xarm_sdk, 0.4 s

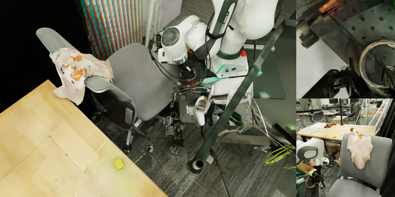R 189 43 -122, -30 -30 -91, -71 71 0, 39. Camera 336 652 686, 2 -46 -89, -100 -7 1
arm.set_servo_cartesian([188.8, 42.6, -122.0, 179.7, -24.9, -134.7])
arm.set_gripper_position(380)

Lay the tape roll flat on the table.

arm.set_servo_cartesian([192.7, 40.2, -125.1, 180.0, -25.3, -136.8])
arm.set_gripper_position(385)
